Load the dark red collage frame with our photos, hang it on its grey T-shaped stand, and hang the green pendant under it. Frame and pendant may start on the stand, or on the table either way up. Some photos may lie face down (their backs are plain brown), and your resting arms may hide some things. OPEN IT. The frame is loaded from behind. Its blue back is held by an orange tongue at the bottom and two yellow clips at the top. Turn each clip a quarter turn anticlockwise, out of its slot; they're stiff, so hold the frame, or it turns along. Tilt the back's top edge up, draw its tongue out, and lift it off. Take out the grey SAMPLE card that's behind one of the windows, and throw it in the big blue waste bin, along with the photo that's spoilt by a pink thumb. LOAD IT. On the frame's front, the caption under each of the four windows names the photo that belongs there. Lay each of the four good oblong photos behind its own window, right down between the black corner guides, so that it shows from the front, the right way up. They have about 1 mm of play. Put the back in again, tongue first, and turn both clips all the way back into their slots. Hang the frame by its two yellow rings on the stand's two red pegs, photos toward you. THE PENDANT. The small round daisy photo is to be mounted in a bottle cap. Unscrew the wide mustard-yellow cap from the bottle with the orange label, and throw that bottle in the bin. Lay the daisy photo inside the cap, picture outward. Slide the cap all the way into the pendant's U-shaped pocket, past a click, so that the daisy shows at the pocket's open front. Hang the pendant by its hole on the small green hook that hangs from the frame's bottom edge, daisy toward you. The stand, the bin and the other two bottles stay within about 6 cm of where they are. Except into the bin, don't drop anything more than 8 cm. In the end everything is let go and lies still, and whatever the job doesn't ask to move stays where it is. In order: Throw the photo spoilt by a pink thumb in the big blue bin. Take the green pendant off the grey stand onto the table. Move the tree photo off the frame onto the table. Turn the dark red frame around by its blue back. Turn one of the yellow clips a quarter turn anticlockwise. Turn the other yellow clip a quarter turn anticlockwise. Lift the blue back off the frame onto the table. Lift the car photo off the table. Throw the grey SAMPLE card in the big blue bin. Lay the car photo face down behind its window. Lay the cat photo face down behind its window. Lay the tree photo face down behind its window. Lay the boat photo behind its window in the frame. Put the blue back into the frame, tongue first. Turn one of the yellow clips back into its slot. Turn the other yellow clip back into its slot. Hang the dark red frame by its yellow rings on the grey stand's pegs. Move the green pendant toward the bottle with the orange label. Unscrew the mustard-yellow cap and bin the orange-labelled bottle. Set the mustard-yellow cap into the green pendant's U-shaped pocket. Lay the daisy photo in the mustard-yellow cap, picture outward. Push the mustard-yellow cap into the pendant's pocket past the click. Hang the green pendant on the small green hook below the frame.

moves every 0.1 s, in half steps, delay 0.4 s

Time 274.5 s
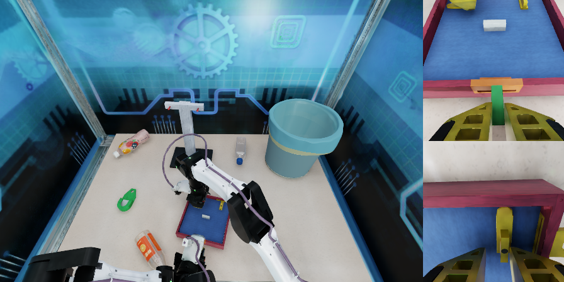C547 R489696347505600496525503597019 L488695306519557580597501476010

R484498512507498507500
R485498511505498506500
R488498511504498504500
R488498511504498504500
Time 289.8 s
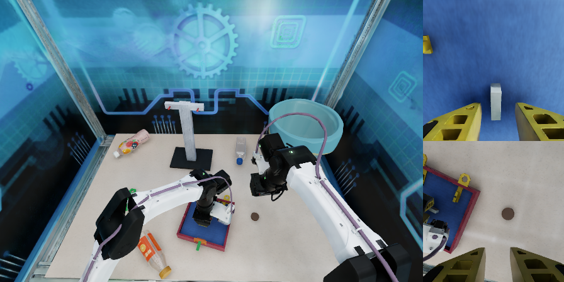C547 R540655336486597522598509519019 L494695331500600500474500404029

hold
L500500500501500501471
L499500499500500500471
L500500500500500500490
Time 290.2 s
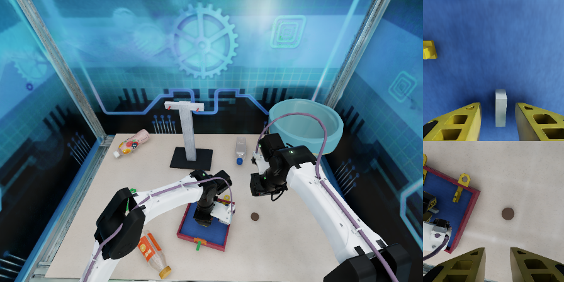C547 R540655336486597522598509519019 L495696331501600501473501404029

L499500501500500500493
L499500501500500500493
L499500499500500500494
hold
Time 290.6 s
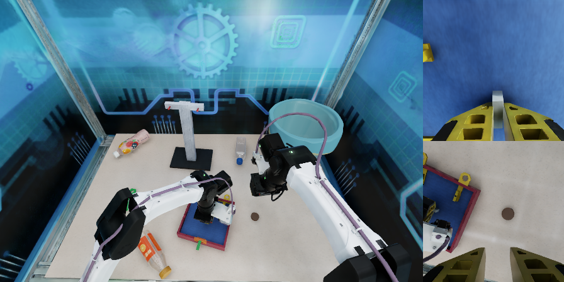C547 R540655336486597522598509519019 L496696331501600501473502404008

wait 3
L500492500501500499494
L501484501503500497494
L503470503504500496494
L503456503503498494494
L504432499506504486494
L507410496509508481494
L508400490513514467494
L515394487516520456494
L525394486517524444494
L540396491519526437494
L550400495520526433494
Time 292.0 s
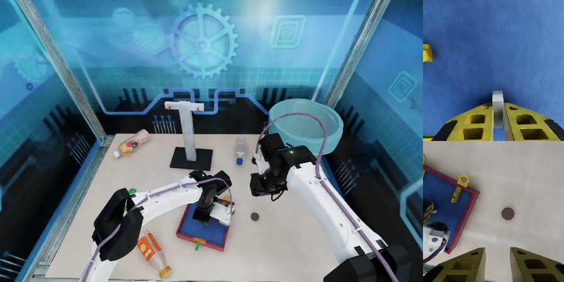C547 R540655336486597522598509519019 L494694330502600502470503405008

L550400498521526430494
L550396501522526429494
L551390503522528426494
R492492497505492512500 L555386501524528425494
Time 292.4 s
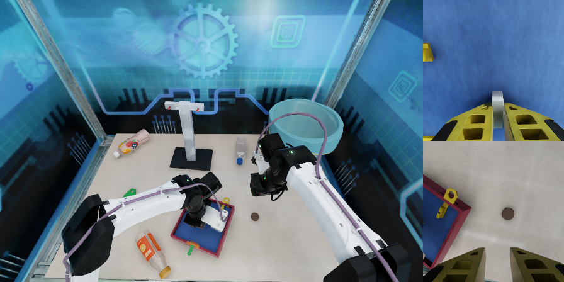C547 R540655336486597522598509519019 L493687324519598505460512409008

R486484494512482522500 L557382500524530425494
R479476489517472531500 L557380497525530423494
R474468492522466537500 L555376496525532423494
R465462497528460540506 L553372496527532422494
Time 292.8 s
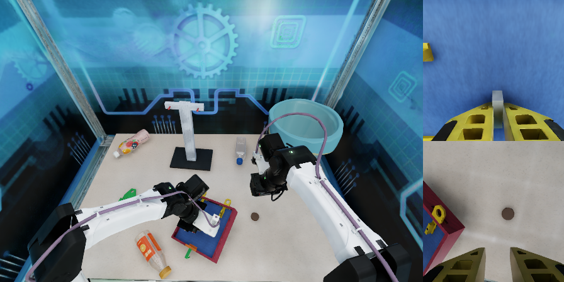C547 R540655336486597522598510519019 L493684321538592505456523413008

R460464501529458541506 L553366496527534422494
R459464499530458543506 L553364493528534421494
R457462501530458543500 L550362490528534421494
R459458499532456544500 L546358485530536419494
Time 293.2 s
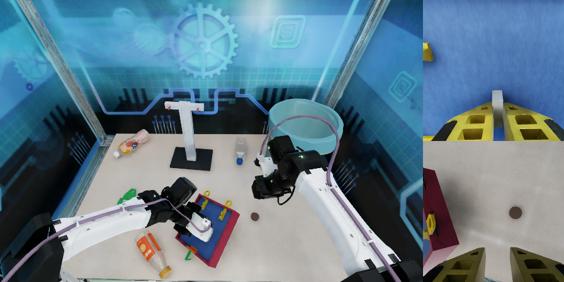C547 R539652333471593524593522529022 L495679317560580504453539421008

R458454498533456546500 L542354487531536418494
R459454496533456546500 L540350485531536418494
R456454494533456546500 L536348483534536418494
R458452492536456546500 L532346479534538418494
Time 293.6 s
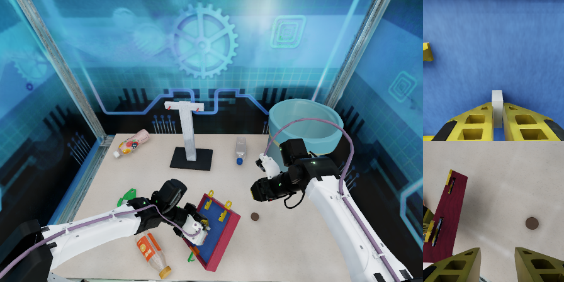C547 R536649332451584526583534545027 L497674314577564499456553427008

R459452491534456547500 L528344477534538418494
R461452490534456547500 L523346474532538420494
R462452488534458547500 L518352473531536421494
R464458487529458547500 L514366471528538426494
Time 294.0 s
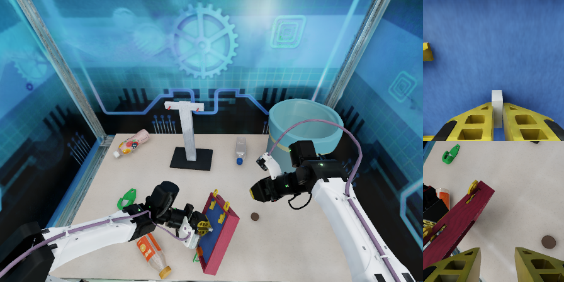C547 R532645331433570523567544561027 L500668311590543493463567436008

R465464485524458548500 L510376469528536429494
R475476490515468538500 L503390476525528445494
R483478491511480527500 L495400480523520457494
R489476494510488520500 L491414484521514470494
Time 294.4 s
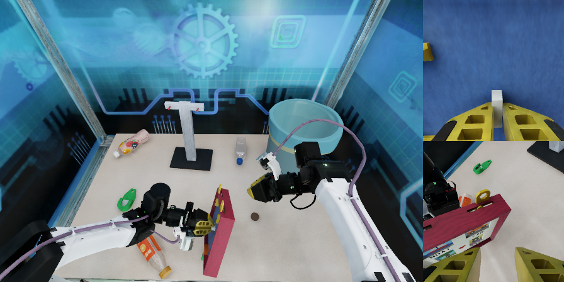C547 R529639330419555521549543576027 L503658309597519485476580445008

R492478497506492516500 L492430488517510477494
R494482497504494513500 L493444493514508482494
R494484497501496513500 L493448495511506485494
R496486501502498511500 L496456498511504488494
